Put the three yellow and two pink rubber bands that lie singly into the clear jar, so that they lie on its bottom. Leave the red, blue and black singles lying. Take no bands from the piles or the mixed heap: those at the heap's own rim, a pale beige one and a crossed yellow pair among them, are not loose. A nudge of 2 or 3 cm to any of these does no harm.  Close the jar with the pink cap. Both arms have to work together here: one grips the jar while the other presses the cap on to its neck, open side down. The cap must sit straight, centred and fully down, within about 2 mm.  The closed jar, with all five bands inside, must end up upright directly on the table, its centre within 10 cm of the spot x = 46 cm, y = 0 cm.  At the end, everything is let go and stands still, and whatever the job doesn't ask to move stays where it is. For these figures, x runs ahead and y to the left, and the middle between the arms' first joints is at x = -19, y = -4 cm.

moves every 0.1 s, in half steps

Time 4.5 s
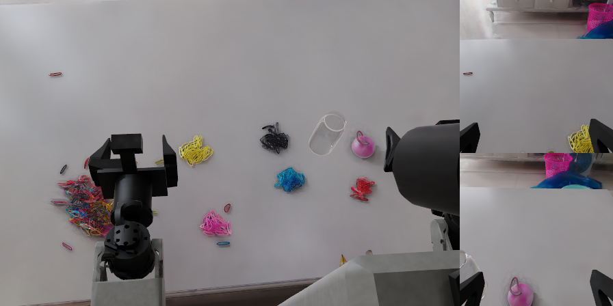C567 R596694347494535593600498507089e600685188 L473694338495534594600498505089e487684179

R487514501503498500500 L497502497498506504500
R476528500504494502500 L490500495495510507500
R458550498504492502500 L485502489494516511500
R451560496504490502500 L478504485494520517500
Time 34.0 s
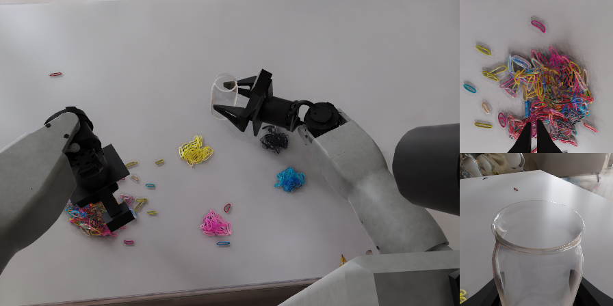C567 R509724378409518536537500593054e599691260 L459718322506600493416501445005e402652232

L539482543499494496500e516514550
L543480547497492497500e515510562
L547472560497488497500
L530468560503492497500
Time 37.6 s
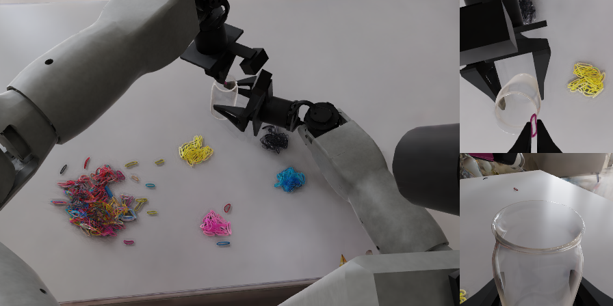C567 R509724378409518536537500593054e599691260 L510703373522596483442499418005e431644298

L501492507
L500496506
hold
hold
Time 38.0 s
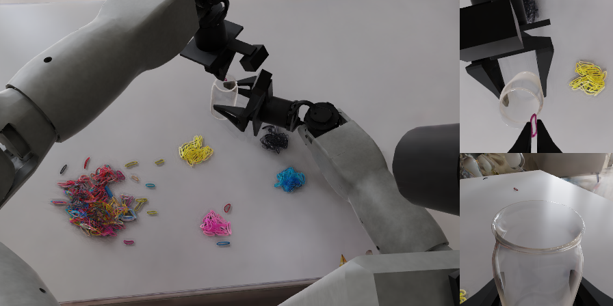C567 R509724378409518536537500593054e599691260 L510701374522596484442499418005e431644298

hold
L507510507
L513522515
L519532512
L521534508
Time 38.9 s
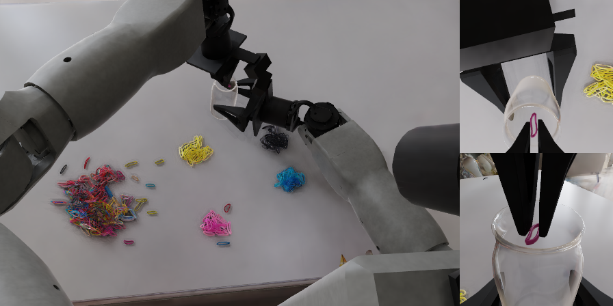C567 R509724378409518536537500593054e599691260 L513711377522596484443499418008e435644300

L501482501500500500505
L500464497
L489458485500496500500
L484460474503494500500
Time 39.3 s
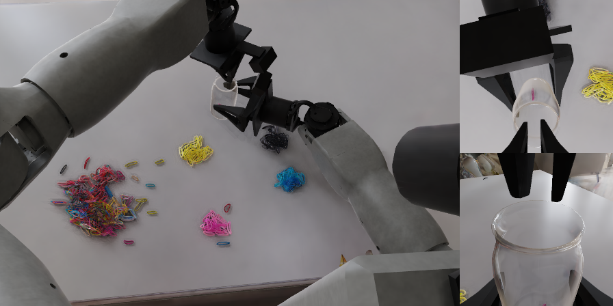C567 R509724378409518536537500593054e599691260 L514704376523596485444501417010e433643300

L460484453501490504500e441478470
L451500440500486508500e434480460
L449506438500486508500
L455504438503488506500
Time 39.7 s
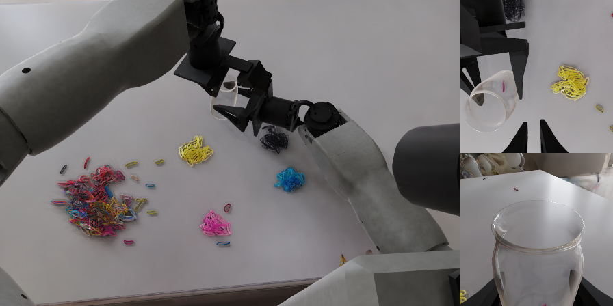C567 R509724378409518536537500593054e599691260 L507702366520597487451498413010e423640294

L458514433503488506500
L454520428501486507500
L466518450500492506500
L468520453500492506506
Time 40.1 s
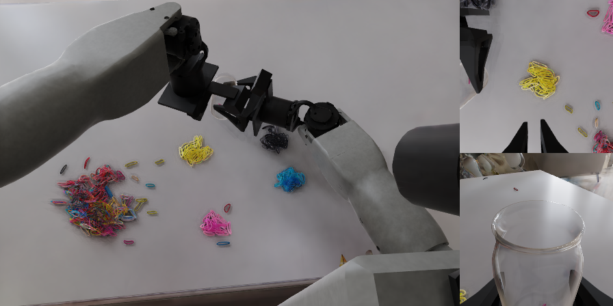C567 R509724378409518536537500593054e599691260 L498705354517598490459498409012e413638283

L466522447501488504506
L464524433501488504500
L466522447500492506500
L464522449498490507500
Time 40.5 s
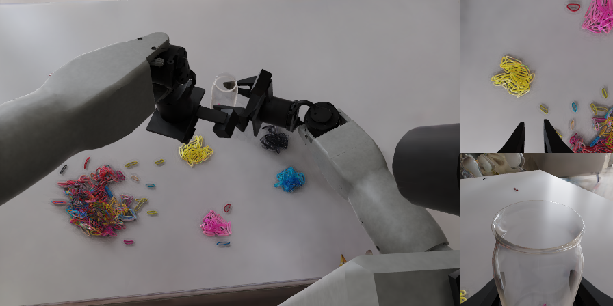C567 R509724378409518536537500593054e599691260 L492708345514599492466498406016e406638275

L463522447501488507500
L465524435501488504500
L471522450498492504500
L466524447497492506500
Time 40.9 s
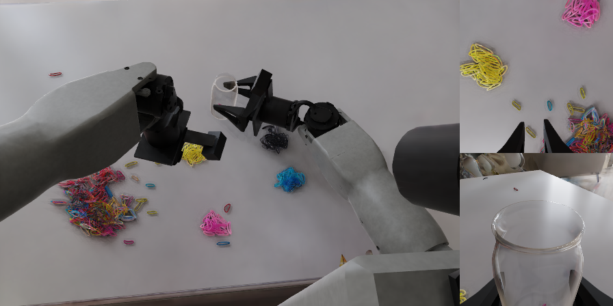C567 R509724378409518536537500593054e599691260 L487712335511599494473497404016e401636267

L464522446501488507500
L462522437503488506500
L469522447498492504500
L466524447500490506505
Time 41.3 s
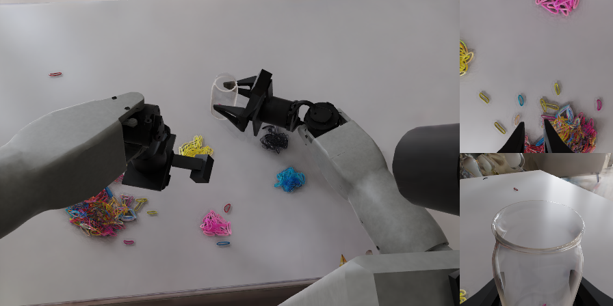C567 R509724378409518536537500593054e599691260 L481715326508600496480498402016e396634259

L465522443501488507505
L462524432500488506500
L469520447498492504500e484496452
L468526450500492506500e485498454
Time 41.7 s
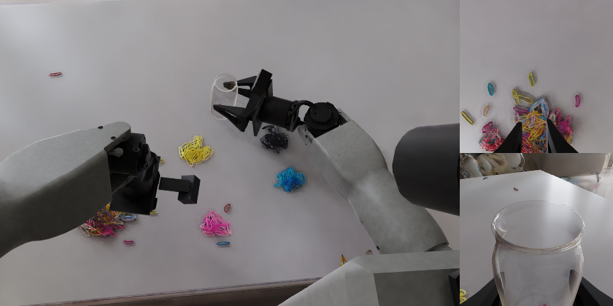C567 R509724378409518536537500593054e599691260 L474718317505600499488500401020e393632251

L470530446500490506500
L475530439498490504500
L478524452497494503500
L482524468497494503500
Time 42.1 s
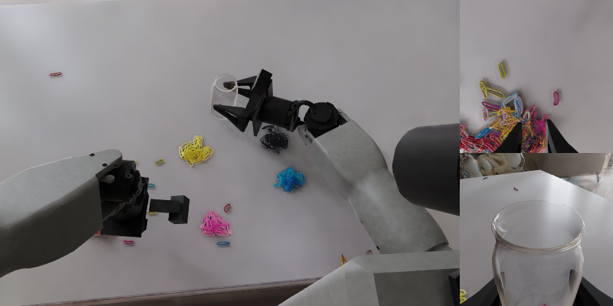C567 R509724378409518536537500593054e599691260 L470723309502600500493500400020e391631245

L490524480500494503500
L494524481
L497516484499498501500
L498514489
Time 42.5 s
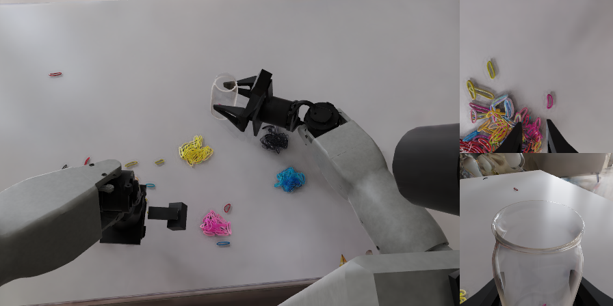C567 R509724378409518536537500593054e599691260 L469726308501600501495501400020e391631243

L499516493
L499520493
L499520490e506516489
L499520490e505516487
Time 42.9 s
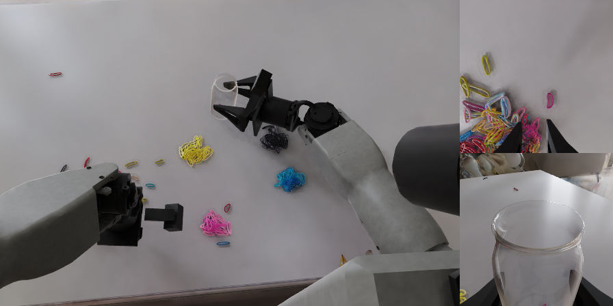C567 R509724378409518536537500593054e599691260 L467729308500600501497501400020e391632242

L504518486
L505512485
L505504493
L504502496
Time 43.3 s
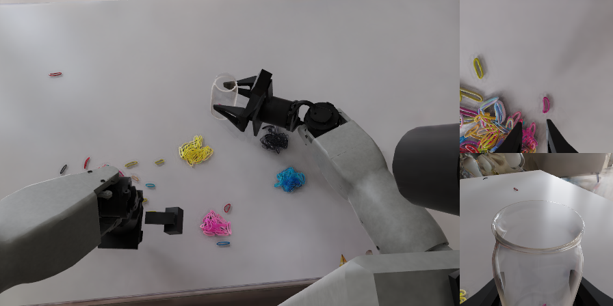C567 R509724378409518536537500593054e599691260 L467730306500600500497500400020e391633241

L504502496
L503502497
L502502496
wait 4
L497514494
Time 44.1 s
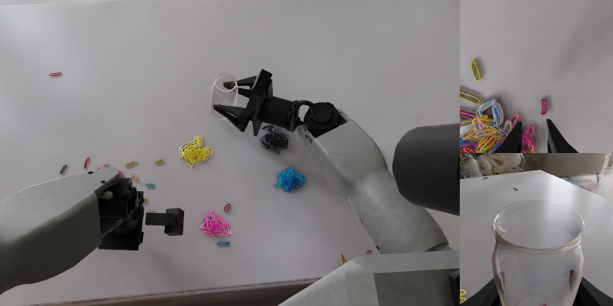C567 R509724378409518536537500593054e599691260 L468731306500600500497500400020e392634241

L496524487
L496524487
L496522487
L497518494
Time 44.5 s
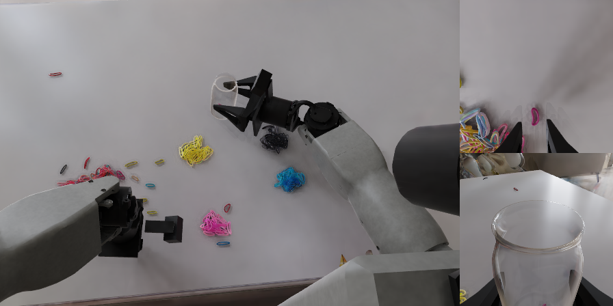C567 R509724378409518536537500593054e599691260 L467734304500600499496499400020e392635240

L497516497
L497514497
L499514496
L500514497
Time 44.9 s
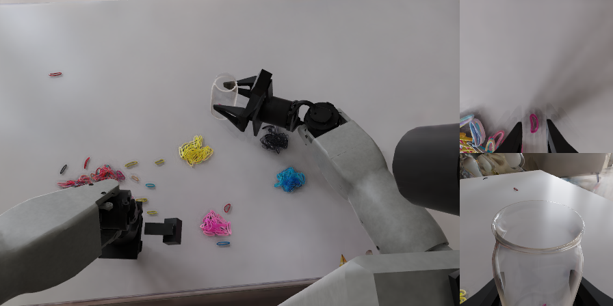C567 R509724378409518536537500593054e599691260 L467737303500600500497500400020e392636240

L499512499
L500512500
L499508501500498500495e506512492
L500508500500498500495e506512492
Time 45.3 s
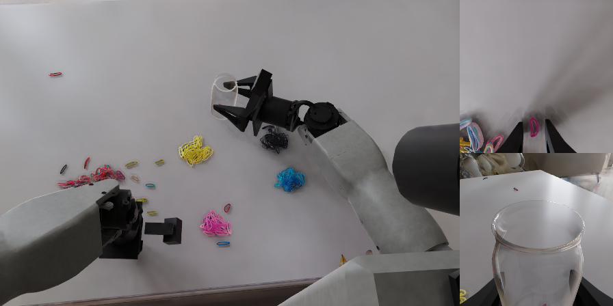C567 R509724378409518536537500593054e599691260 L467738303501600499497499400018e393637240

L500510494500500500495
L500508494499502501495
L499508493499502501495
L499508493497500500495
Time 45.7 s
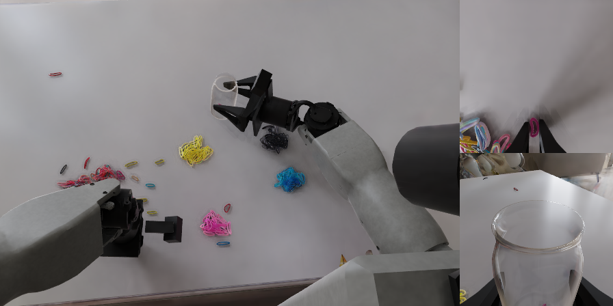C567 R509724378409518536537500593054e599691260 L467738305500600501497501400007e393637239

L499508493
L498508491
L498508491
L498508491
L498508491499500501509
L498508491
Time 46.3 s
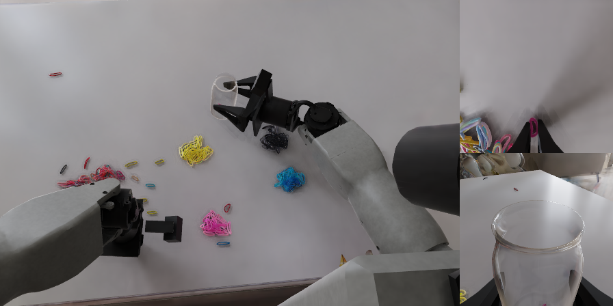C567 R509724378409518536537500593054e599691260 L467738305500600501497501400006e393637239

L498508491
L499508490
L499508490
L499508490
L499508490
L499508490
L499508490
L499508490
L499508490
L499508490
L499508490
L499490490
L499470490
L505446509497500497500
L514426533500498494500
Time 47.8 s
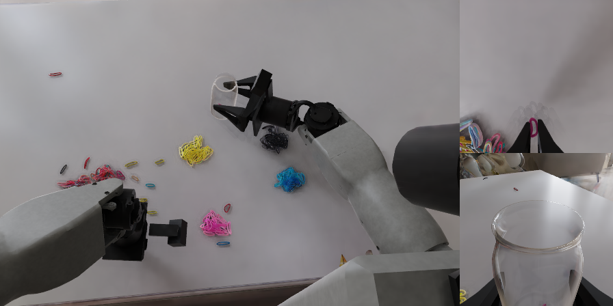C567 R509724378409518536537500593054e599691260 L470733303502600497496497400006e393636240

L520434563503498494500
L528450569503500494500
L535462563502500493500
L542468562502500493500e525534534
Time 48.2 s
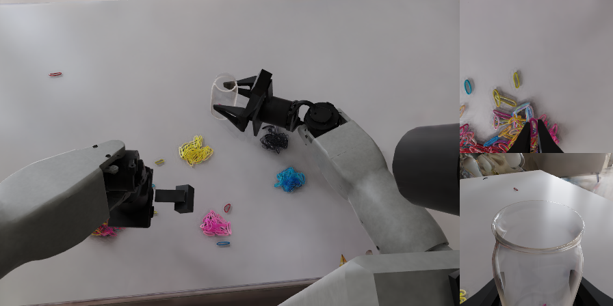C567 R509724378409518536537500593054e599691260 L473724313505600499497499400006e393636245

L541470563502500493500e528536537
L541474566503500494500
L541478557500500494500
L541470566502500493500
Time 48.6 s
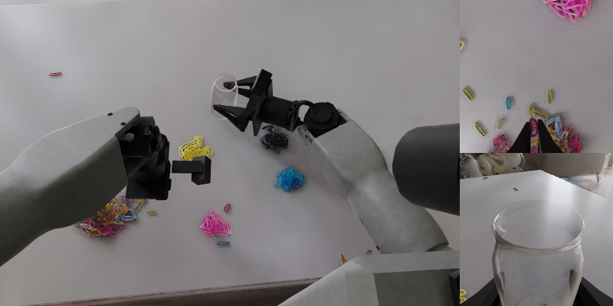C567 R509724378409518536537500593054e599691260 L482718325510599498497498400006e399643254

L538466571502500493500
L536466570502500493500
L539466570502500493500
L541468566502500493500e539526546
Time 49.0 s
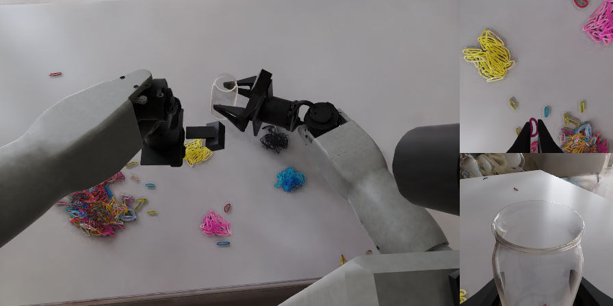C567 R509724378409518536537500593054e599691260 L488713337514599498497499400006e404646262

L541468566502500493500e542526546
L542472564500500494500
L542474559499500496500
L541470569503500494500
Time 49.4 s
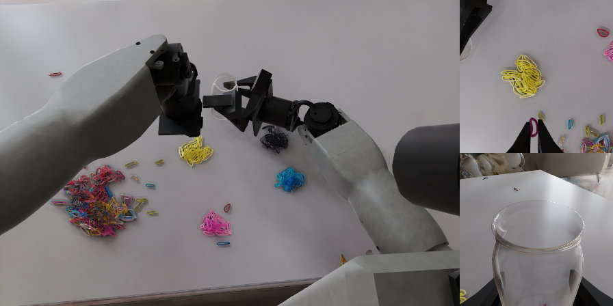C567 R509724378409518536537500593054e599691260 L497708350519598497497498400006e413650272

L540470571503500492500
L539474570502500493500
L541480569500500494500
L543482569502500493500
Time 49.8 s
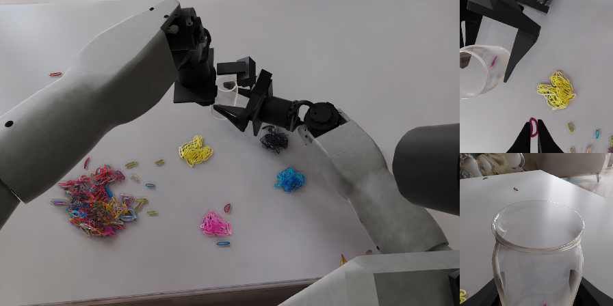C567 R509724378409518536537500593054e599691260 L504704363523597499497499400006e422651281

L545486567502500493500
L545496565500500494500
L543500566499500493500
L530510545
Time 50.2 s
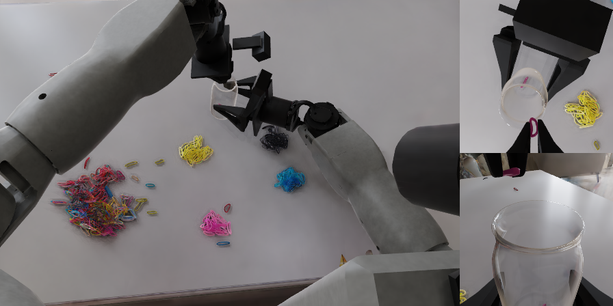C567 R509724378409518536537500593054e599691260 L511704374526597498497499400006e430653289

L517522522
L505530509
L500532503
L496526498500498500514
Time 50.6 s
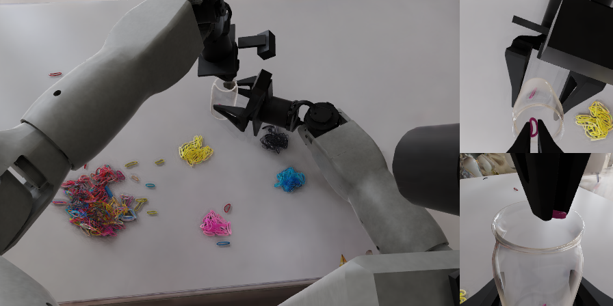C567 R509724378409518536537500593054e599691260 L514708378528596499496500400006e435654291

L497514497500500500506
L496486498
L496464501
L489458488500500503500e482492495
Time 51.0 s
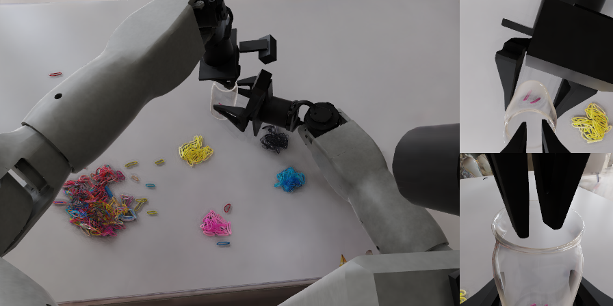C567 R509724378409518536537500593054e599691260 L515707376528596497495498400012e434655290

L478456482
L462478461503498506500
L452498444501498510500
L452512438498498510500
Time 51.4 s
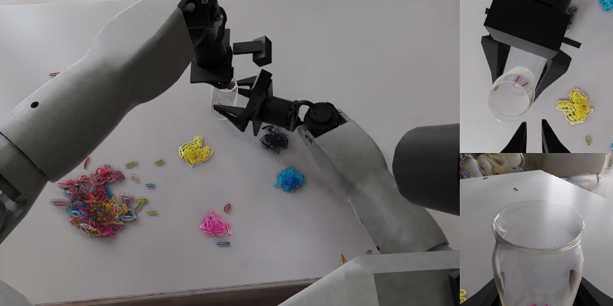C567 R509724378409518536537500593054e599691260 L509702369525597499496500400012e427653286

L455516438498498510500
L455514438501500510500
L454514437501500510500
L465514459500498506500
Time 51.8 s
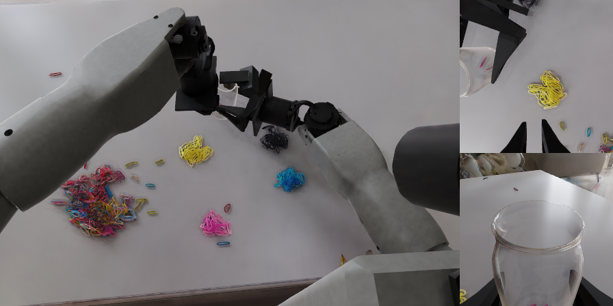C567 R509724378409518536537500593054e599691260 L502704356519598498495499400012e419652278

L467520460500498506505
L464524452501498507505
L461528439500500508500
L467522457498500507500
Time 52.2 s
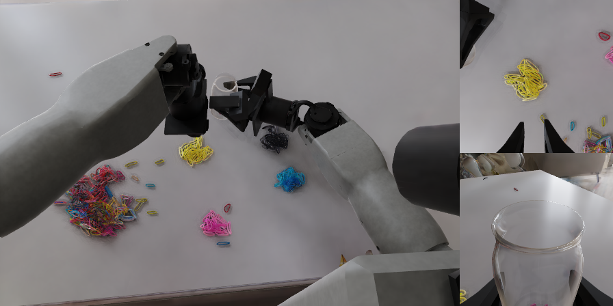C567 R509724378409518536537500593054e599691260 L498708348517599499495500400016e414651271

L467522460500498508500
L464524454502498509500
L460528441501500507500
L465526456497500506500e484504458
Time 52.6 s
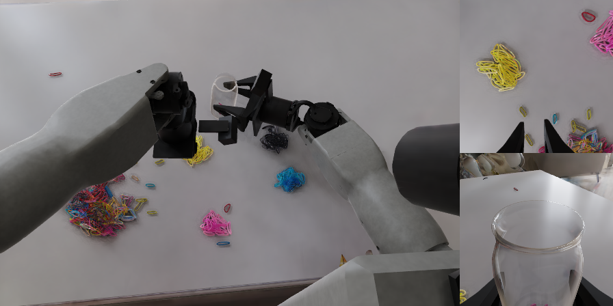C567 R509724378409518536537500593054e599691260 L493712340512599500495500400016e409650264

L467526457498498507505e486506458
L464528452500498508505
L465534435500500508500
L468524453498500507500
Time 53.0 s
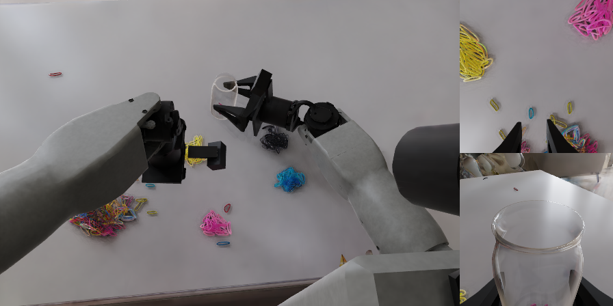C567 R509724378409518536537500593054e599691260 L486718329507600499496499400020e405650256

L466526463498498507500
L472526466501498507500e491502463
L472524466501500507500e492504461
L482528459
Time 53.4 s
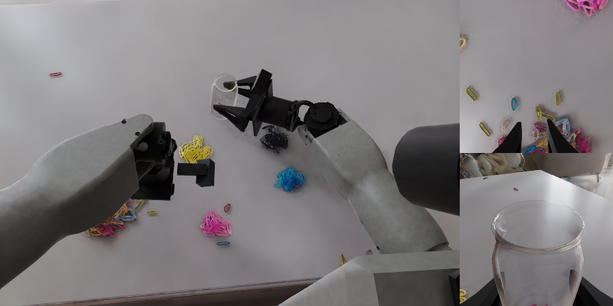C567 R509724378409518536537500593054e599691260 L481723324503600500496500400020e403650250

L484528471498500504500
L487522485
L489518491
L492512494
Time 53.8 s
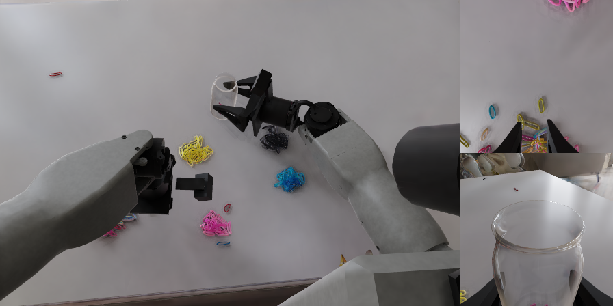C567 R509724378409518536537500593054e599691260 L480727320502600499496499400020e403650247

L493512495e508514485
L493512498e511518485
L496520493
L504522486
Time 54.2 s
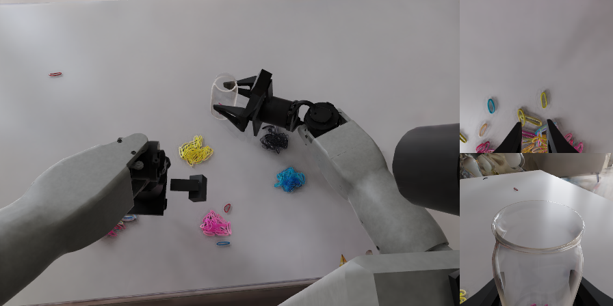C567 R509724378409518536537500593054e599691260 L478729320500600500497500400020e403652244

L502518493
L497510500
L499504501e506508495
Le506508497
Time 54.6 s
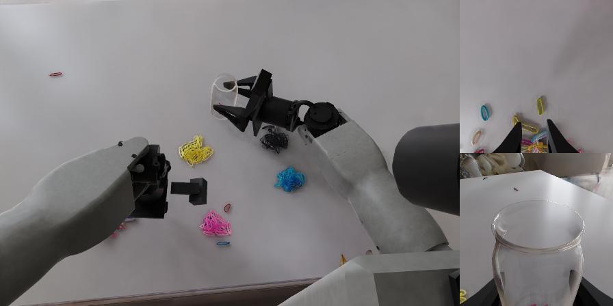C567 R509724378409518536537500593054e599691260 L478731320501600500497500400020e404653243

L502502496
L500502497
hold
hold
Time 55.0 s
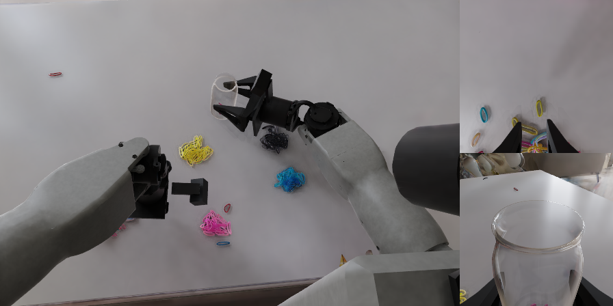C567 R509724378409518536537500593054e599691260 L478731319501600500497500400020e404653243

hold
L497512497
L496524493500500503500
L496522493
L502518493
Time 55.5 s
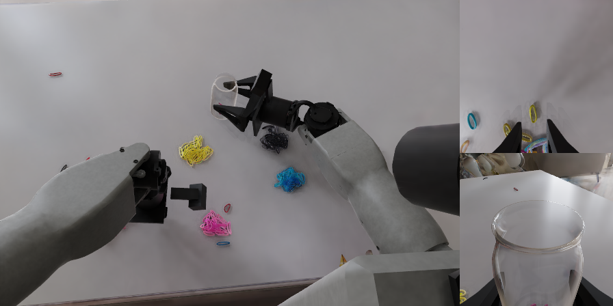C567 R509724378409518536537500593054e599691260 L477734318500600499497499400020e405654242

L500516497e511518485
L499518499e512520484
L503518492
L506516489
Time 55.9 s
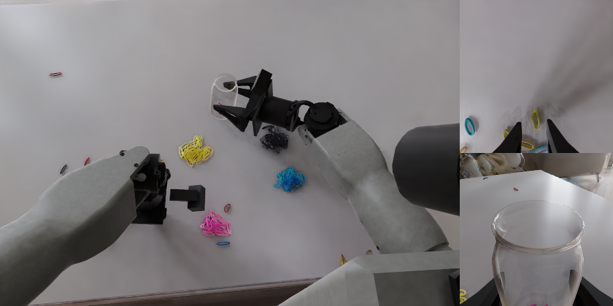C567 R509724378409518536537500593054e599691260 L477737318499600500497500400020e406657240

L503512497
L500512500
L500512500
L501510499499500499495e512514489
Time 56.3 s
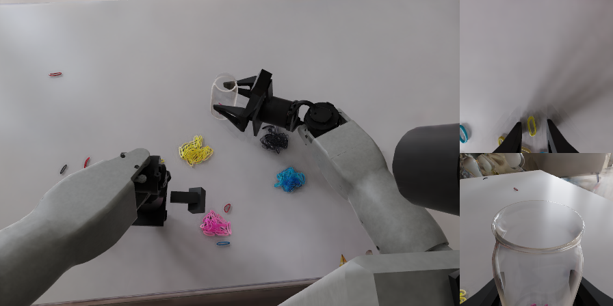C567 R509724378409518536537500593054e599691260 L477738318499600499497499400020e407657240

L501508501500500500495e512514489
L504510496500500500495
L503508494500500500495
L503508494500500500495
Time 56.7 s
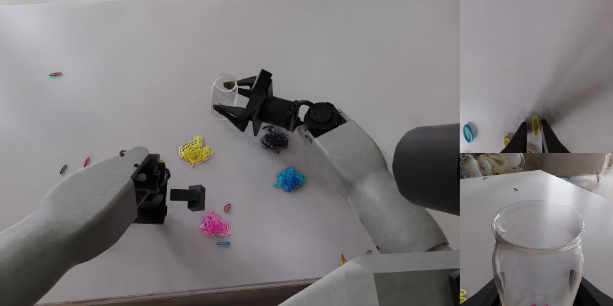C567 R509724378409518536537500593054e599691260 L477738319500600500497500400011e408659239

L502508493499500499495
L502506490
L500506492
L500506492
L500506492
L499506493
L499506493
L500506492
L500506492
L500506492
L500506492
L500506492
L499506493
L499506493
L499506493
L500506492
L500506492
L499506493
L499506493
L502486493
L502466493
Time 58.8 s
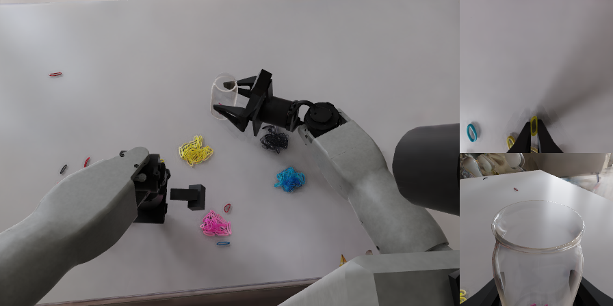C567 R509724378409518536537500593054e599691260 L478738319500600500496500400006e408659239

L511438512497498497500
L520412546503496492500
L531408588508494490500e522512545
L543416607509494489500e539526561
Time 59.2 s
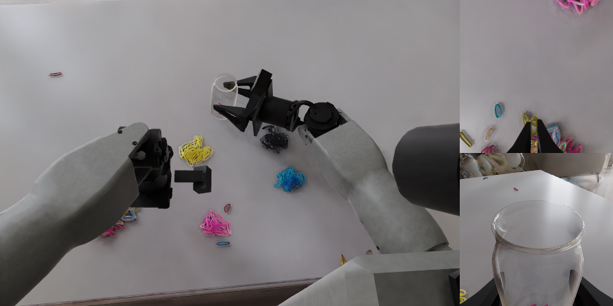C567 R509724378409518536537500593054e599691260 L481724325505600498499498400005e409659244

L555438590506496489500
L553450573503498489500
L539452570503496492500
L521464553505496493500
